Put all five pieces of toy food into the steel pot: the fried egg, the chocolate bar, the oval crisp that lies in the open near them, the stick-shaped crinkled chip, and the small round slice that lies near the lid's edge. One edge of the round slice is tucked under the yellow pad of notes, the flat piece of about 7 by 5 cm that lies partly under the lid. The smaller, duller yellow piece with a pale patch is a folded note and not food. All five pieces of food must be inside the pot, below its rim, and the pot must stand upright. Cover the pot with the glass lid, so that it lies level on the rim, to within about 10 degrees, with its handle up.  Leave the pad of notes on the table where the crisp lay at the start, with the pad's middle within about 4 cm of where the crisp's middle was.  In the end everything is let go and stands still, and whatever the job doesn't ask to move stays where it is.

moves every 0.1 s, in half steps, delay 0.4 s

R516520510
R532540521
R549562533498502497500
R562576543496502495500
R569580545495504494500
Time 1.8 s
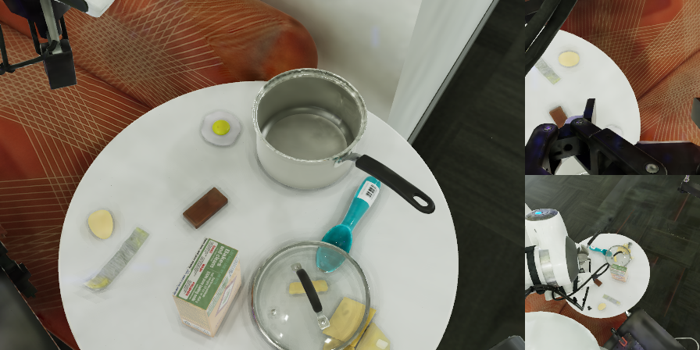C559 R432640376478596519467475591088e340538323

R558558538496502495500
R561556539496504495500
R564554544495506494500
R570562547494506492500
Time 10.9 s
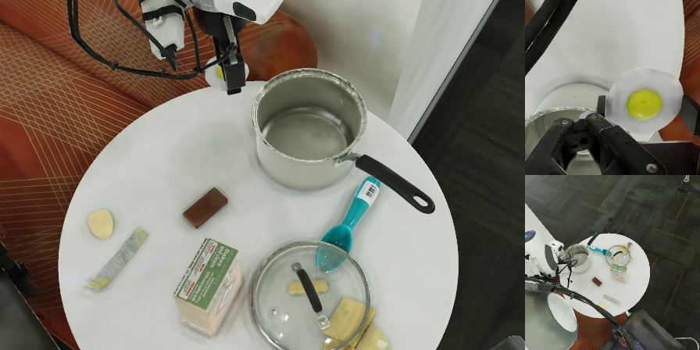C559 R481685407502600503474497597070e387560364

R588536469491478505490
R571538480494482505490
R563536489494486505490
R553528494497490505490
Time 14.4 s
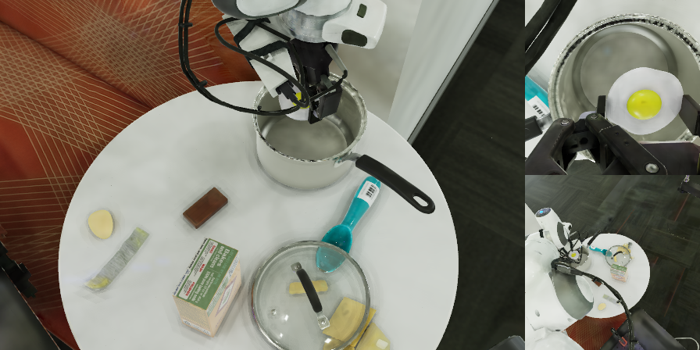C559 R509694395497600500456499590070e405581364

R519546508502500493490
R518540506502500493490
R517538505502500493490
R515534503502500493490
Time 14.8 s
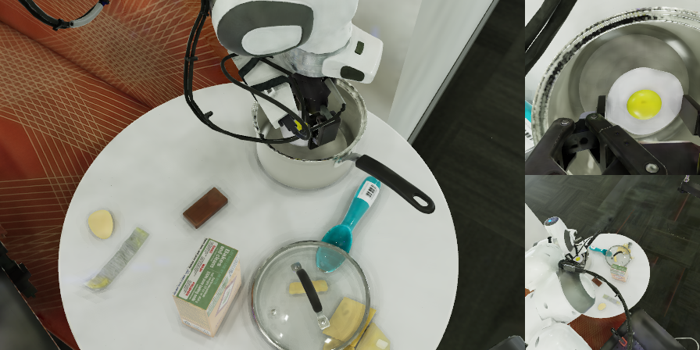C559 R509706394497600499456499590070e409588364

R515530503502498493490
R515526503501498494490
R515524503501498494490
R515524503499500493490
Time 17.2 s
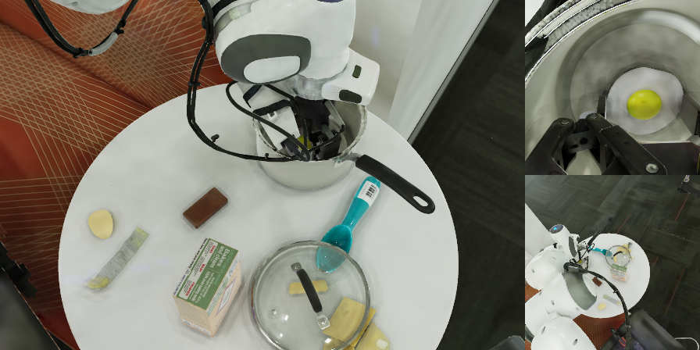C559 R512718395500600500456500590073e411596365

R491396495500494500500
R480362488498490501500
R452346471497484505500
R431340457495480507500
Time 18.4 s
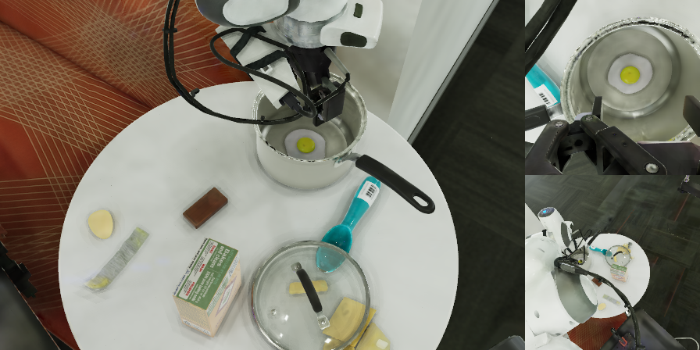C559 R508687392502600503447498585077e402573360

R410504443496488501500
R409512442496486498500
R404522436496484498500
R420516446496488498500
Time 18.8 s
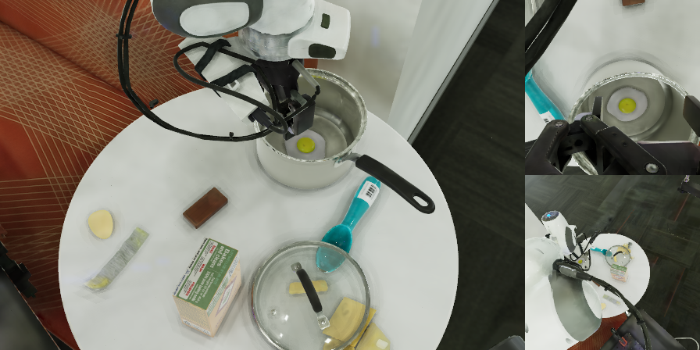C559 R496685384500600502442498581077e395564356

R425526450497488500500
R429536451497486500500
R431546450497486500500
R441538457497488500500
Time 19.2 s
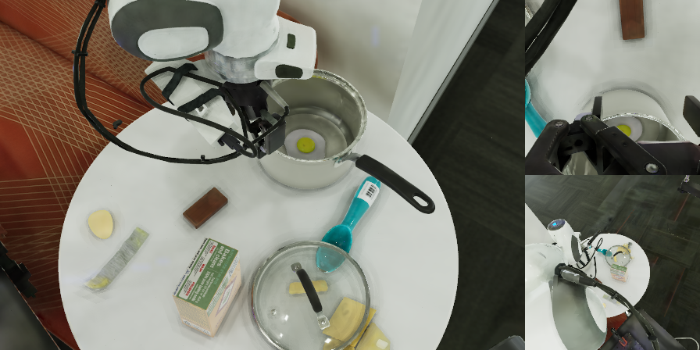C559 R486689378500600502438499578077e391558353

R454538467498492501500
R466534479500494500500
R475536484
R480538488
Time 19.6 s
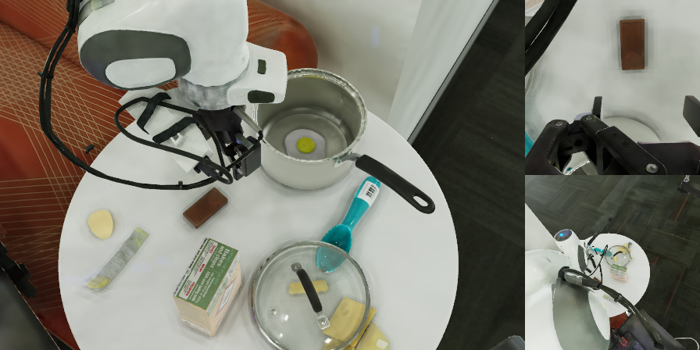C559 R478695372500600501434500575077e389557352

R483536488
R485532491500496500500
R488528491
R488526491
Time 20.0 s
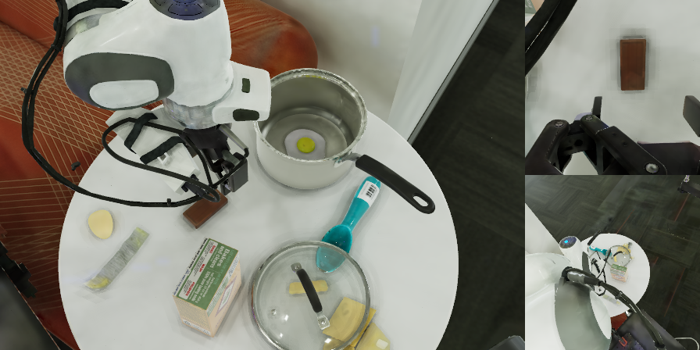C559 R474700370500600500432500573077e389557352

R488524491
R488524491
R489518493
R489512493
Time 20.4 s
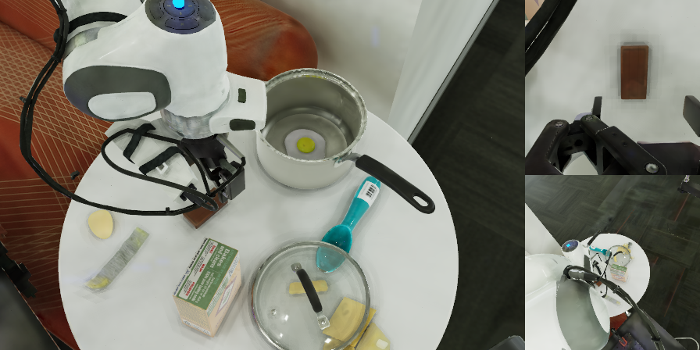C559 R473705369501600499431501572077e391559352

R491508495
R491504495
R491504495
R491504495
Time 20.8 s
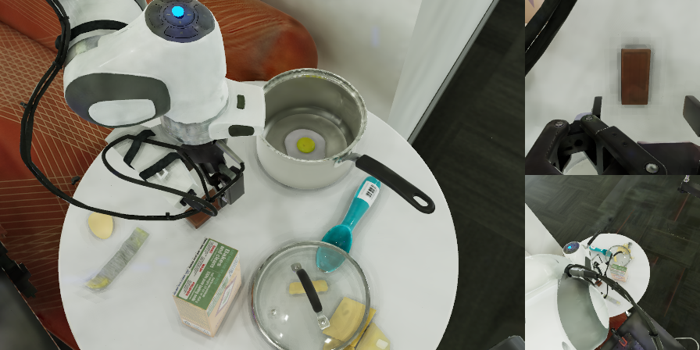C559 R473707369501600499431501572077e392560353

R491504495
R492502496
R496500498
hold
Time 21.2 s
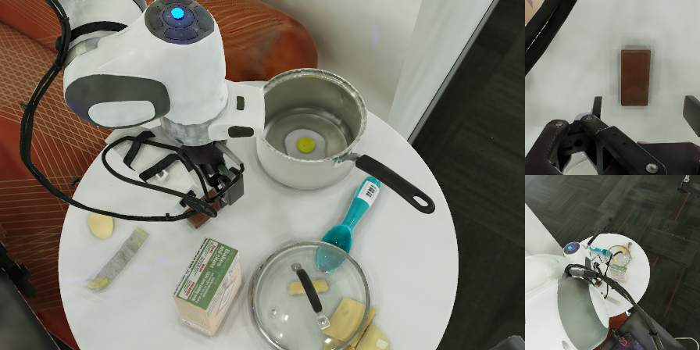C559 R472707369500600500430501572077e393560353

hold
hold
hold
hold
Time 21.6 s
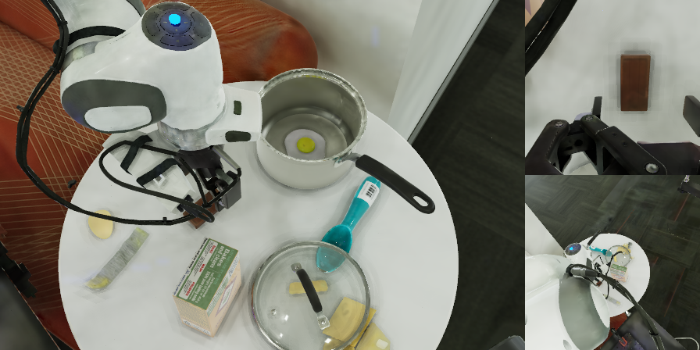C559 R472708368500600500430500572077e393560353

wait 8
R497518500
R499532498
R499544498
R503550498
R506550498500498500500
R509546498
R510540500
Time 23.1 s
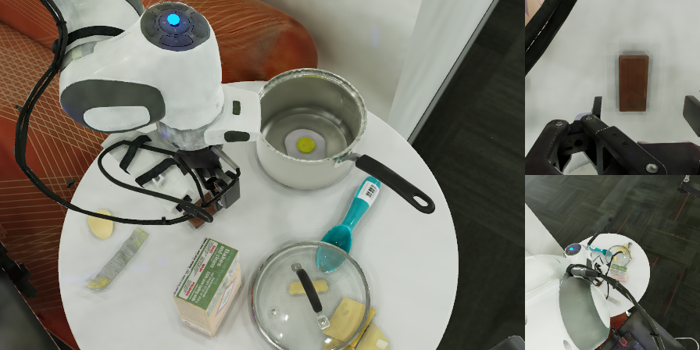C559 R471709368500600500430500572077e393560352

R513536500
R514534502
R517534502
R518530504
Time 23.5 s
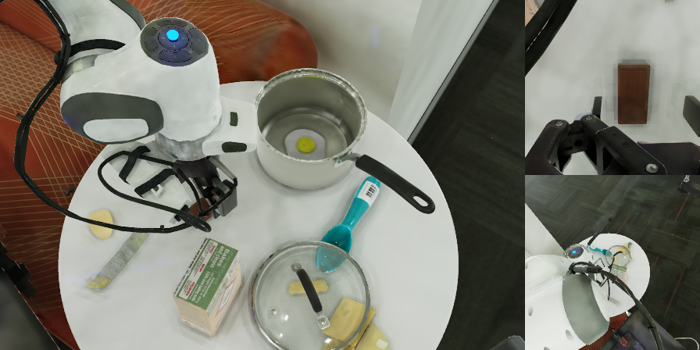C559 R470713367500600500430499572077e395562353

R518526504
R518520504
R518518504
R518516504
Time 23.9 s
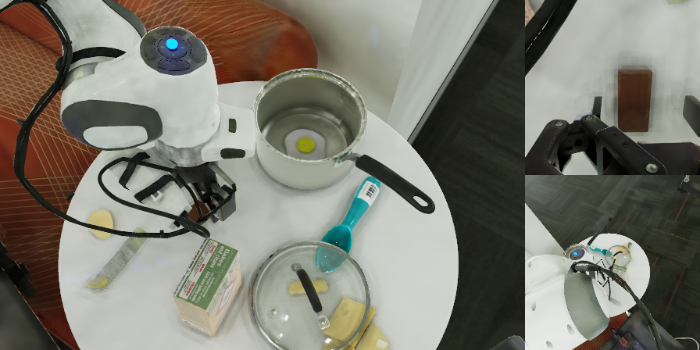C559 R469716367499600500430499571077e396564353

R518516504
R515516503
R511514501
R507508502
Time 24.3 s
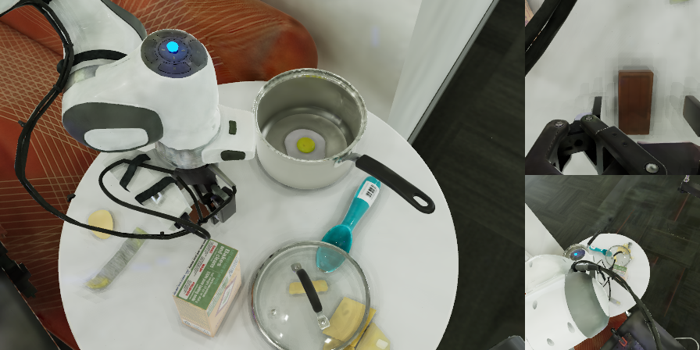C559 R470717367500600500430499571077e397564353

hold
hold
R497494500
R497496500
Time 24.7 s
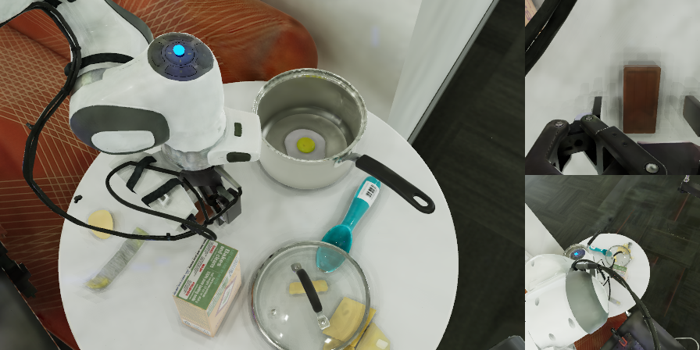C559 R471719367500600500430500571077e399566354

R496496498
R496496498
R496496498
R496496498
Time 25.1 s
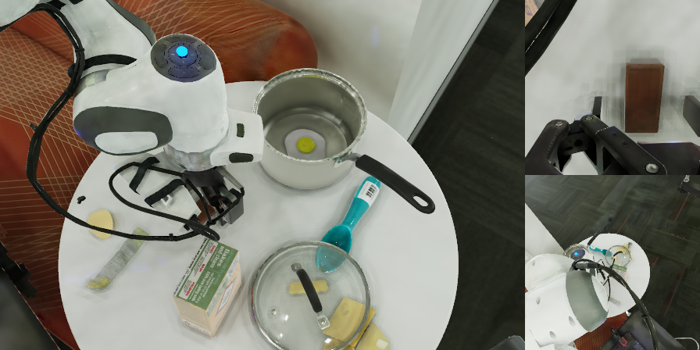C559 R472719368500600500430500571077e399567354

R496496498
R497496500
R497496500500498500460
R496496501500498500460
R496496501500500500460
R494496499500500500460
R494498499500500500460
R494498499500500500460
R497498500500500500464
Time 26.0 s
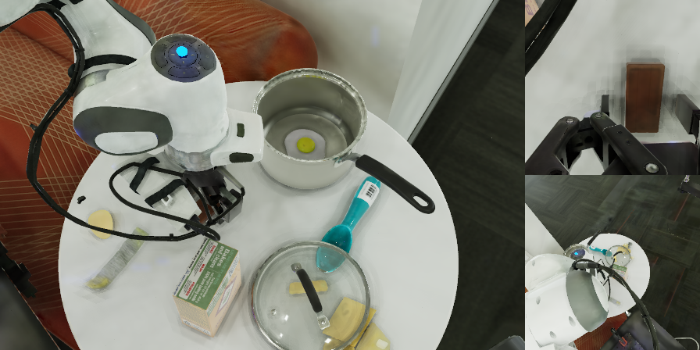C559 R472719368500600500430500571060e399567354

R497500500500500500468
R500500500500500500468
R500500500500500500468
hold
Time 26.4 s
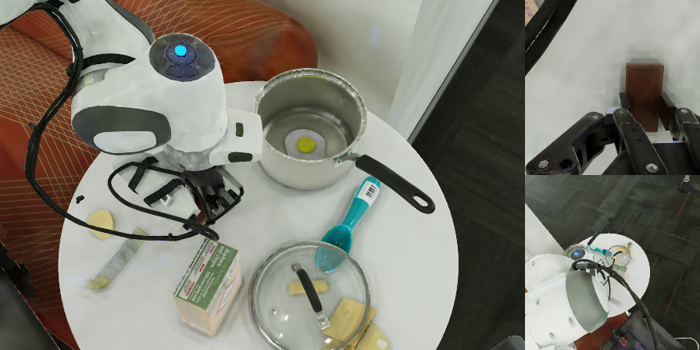C559 R472719368500600500430500571032e399566354

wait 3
R503474500
R504448502
R513408507498494501490
R517378509494488505490
R528360513491480507490
R543354520488474507490
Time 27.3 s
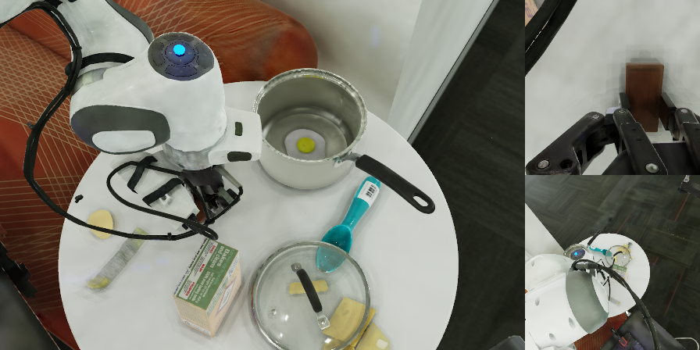C559 R472717368501600501430500571032e397565353

R561362529486472508490
R574376533485470510490
R590392537483470508490
R599404539483470508490
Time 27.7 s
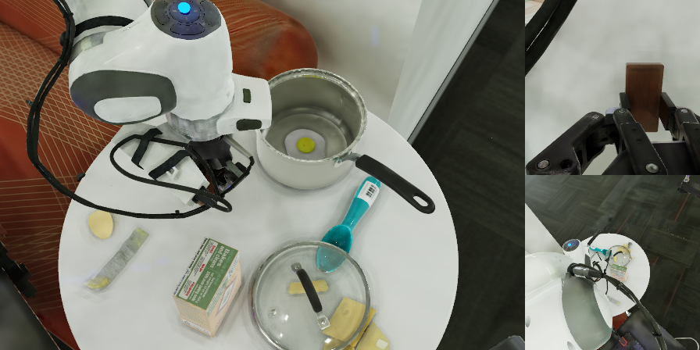C559 R476702370501600501425500567032e392559351

R601428538483472508490
R604452538483476508490
R602474540483478508490
R598516538482478506490
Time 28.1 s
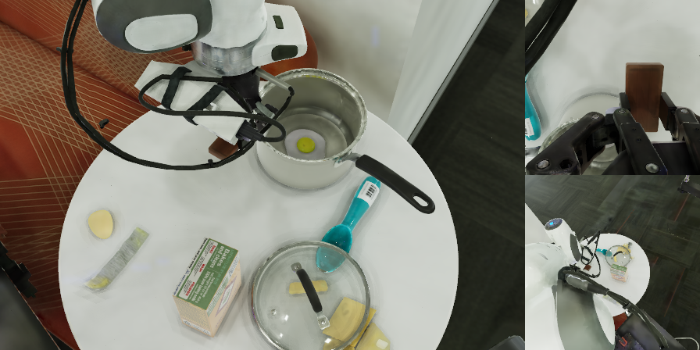C559 R486679377499600497416501554032e388556351

R594550539482478506490
R586570535482478506490
R568592525483478508490
R554602517485478507490
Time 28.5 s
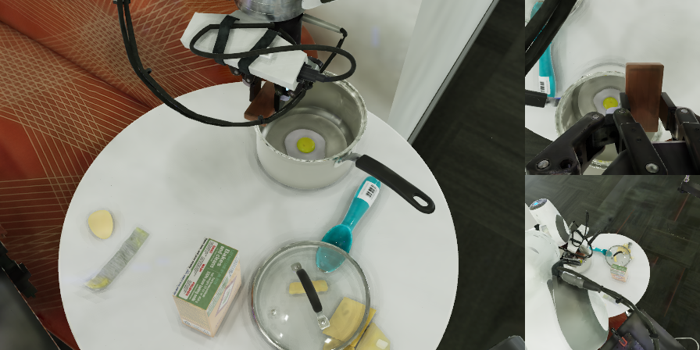C559 R498670383498600493410501544032e393561354

R543606510485480507490
R534606504485480504490
R528606503487480503490
R525600503488480501490
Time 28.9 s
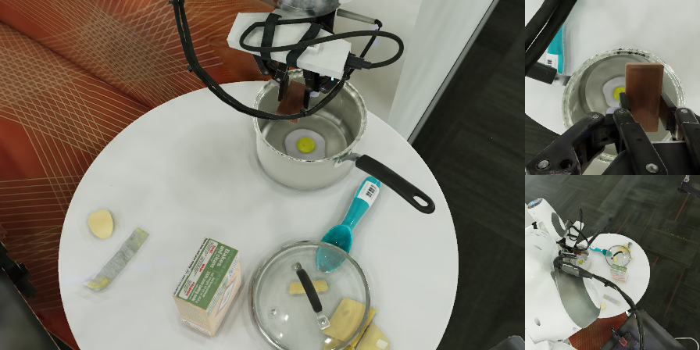C559 R506680387497599489406501534032e402572359

R525578503490484500490
R525568503492490499490
R525558503493492498490
R525554503495494497490
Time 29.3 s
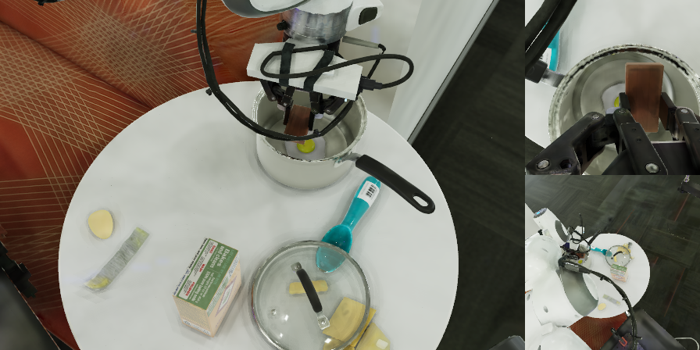C559 R507693388495599485404499526032e406581361

R524550502495494497490
R521546501495496497490
R521540501495496497490
R520536502495496497490
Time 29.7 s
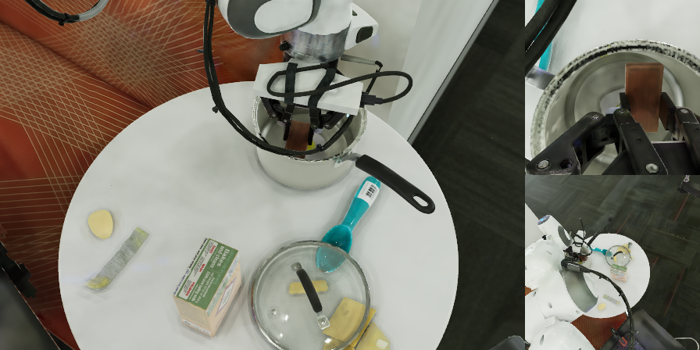C559 R508702388494598483402498522032e409587363

R520534502495496497490
R520534502495496497490
R520532502495496497490
R520528502495496497490
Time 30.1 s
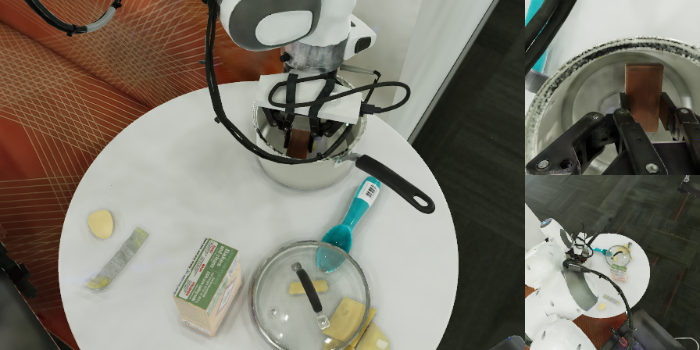C559 R508707388494598482402498521032e410590363

R520522502495496497490
R520518502495498497490
R520514502
R518514501
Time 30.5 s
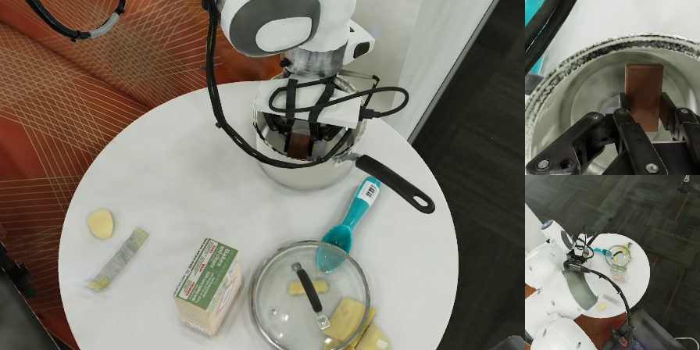C559 R508710388494598482402498521032e411592364

R514514502
R510510503
R507504502
R503500500
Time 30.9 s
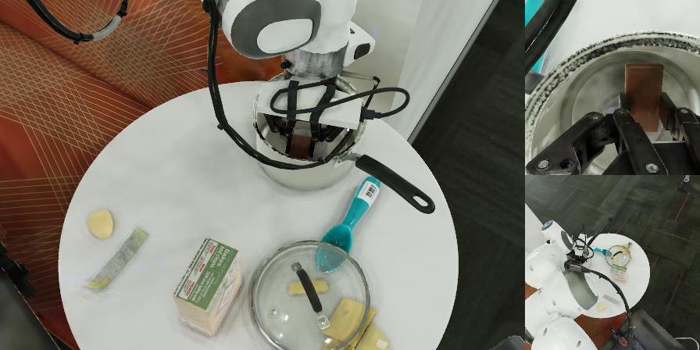C559 R509711388495598481402499520032e411593364

R498496501
R496494498
R493494498
R493496498
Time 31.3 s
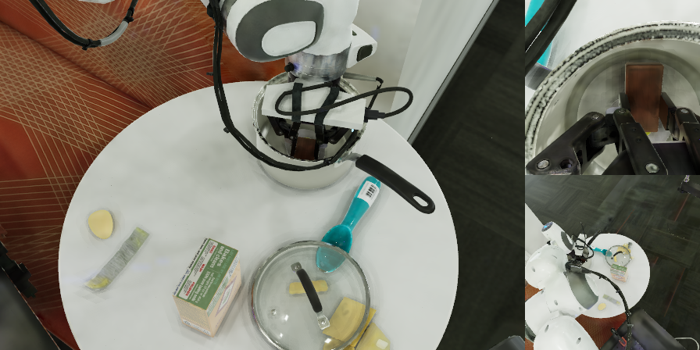C559 R511713388497598480402501519032e412596364

R492496496
R493496498
R494496499
R496496498
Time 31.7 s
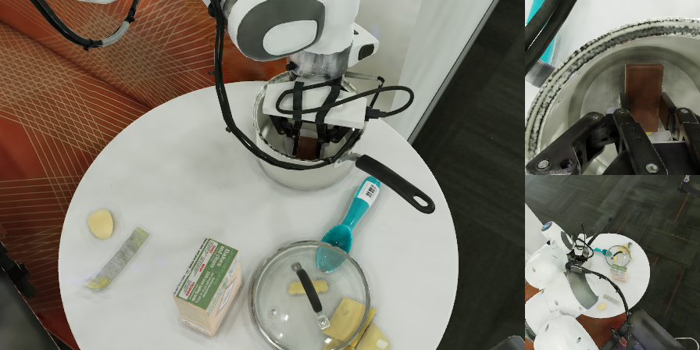C559 R511713388497598480402501520032e412596364

R497496500
R497496500
R497494500501500502514
R497494500501500502513
